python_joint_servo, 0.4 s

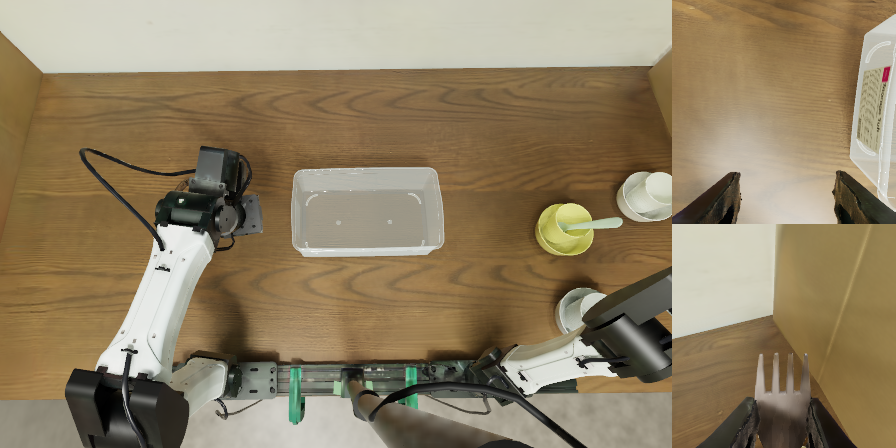R joints -51 106 90 -7 -24 -15, 402 -646 297, 84 -40 -37, -41 -91 7, 24. L joints -9 78 64 -56 0 -14, 297 208 172, 33 -4 -94, 10 -99 8, 46. Camera 33 30 922, 32 0 -95, -1 -100 0
right.servo_j([-0.898, 1.855, 1.566, -0.117, -0.417, -0.256])
right.gripper.move(0.024)
left.servo_j([-0.158, 1.361, 1.117, -0.969, 0.001, -0.246])
left.gripper.move(0.046)

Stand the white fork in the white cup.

right.servo_j([-0.931, 2.017, 1.541, 0.188, -0.431, -0.135])
right.gripper.move(0.000)
